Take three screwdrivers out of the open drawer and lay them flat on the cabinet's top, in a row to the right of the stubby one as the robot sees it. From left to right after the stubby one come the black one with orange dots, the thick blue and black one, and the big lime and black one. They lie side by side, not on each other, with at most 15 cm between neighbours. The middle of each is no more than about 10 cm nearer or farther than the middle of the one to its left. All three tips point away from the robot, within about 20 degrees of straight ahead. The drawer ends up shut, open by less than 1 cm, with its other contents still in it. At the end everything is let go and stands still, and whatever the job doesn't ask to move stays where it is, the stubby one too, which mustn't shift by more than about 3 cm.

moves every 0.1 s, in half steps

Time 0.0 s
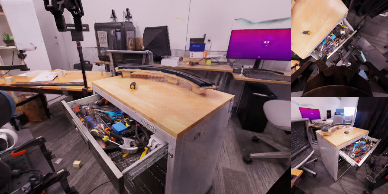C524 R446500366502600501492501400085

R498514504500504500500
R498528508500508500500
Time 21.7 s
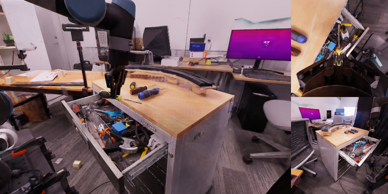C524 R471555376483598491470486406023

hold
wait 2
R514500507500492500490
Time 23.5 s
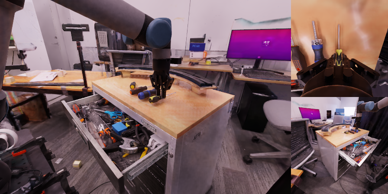C524 R517567400501599489562491422023

R498512500500498502518
R498506502500500500518
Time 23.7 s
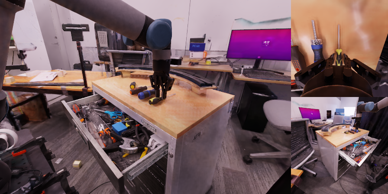C524 R517568400500599489563491423036

R498504500500500500510
R498504500
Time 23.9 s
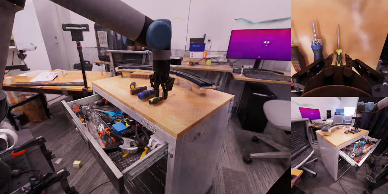C524 R517568400500599489563491423041

R498504500
hold
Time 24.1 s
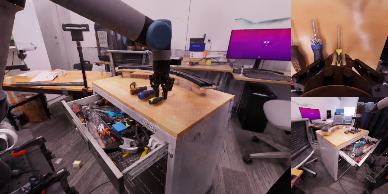C524 R517568400500599489563492423041

hold
R500488500
R500476500
R496440498
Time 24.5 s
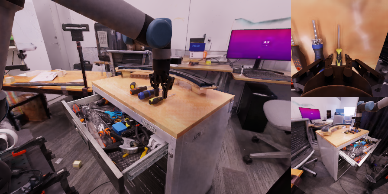C524 R516566400500599489563492423041

R492412494
R451416468500500498493
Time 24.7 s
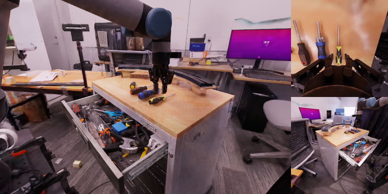C524 R515558399500599489563492423041

R415442444500500498493
R382476423500500498487
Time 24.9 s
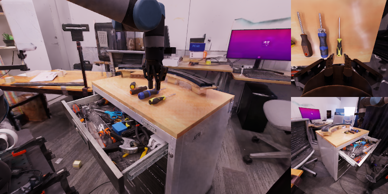C524 R506555394500599489563491423034

R382488419500500500493
R378502417500500500487
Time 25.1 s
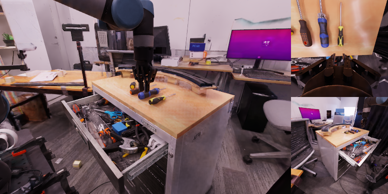C524 R495554386499599489563491423027

R380504417502500500493
R380512415504500498487
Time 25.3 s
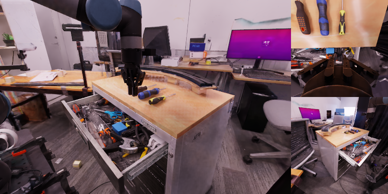C524 R484555379499599489563492423020

R382518413504500498494
R386530413506500498490
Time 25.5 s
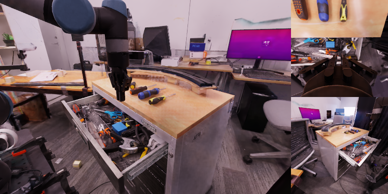C524 R473557371500600490563493423014

R388536413508498500495
R392546413510498500486
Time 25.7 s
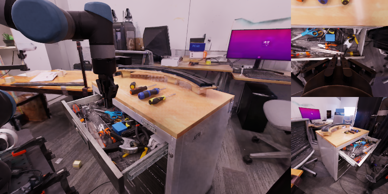C524 R463561363500600493563495423009

R394548413510498500491
R404562420510500500491
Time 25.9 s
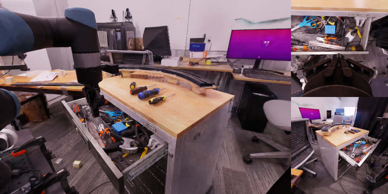C524 R454566356500600496564497423001

R413570428510498500500
R442588451506498500500
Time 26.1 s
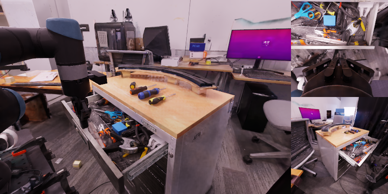C524 R446573350500600499564499423001

R465598470
R492602492
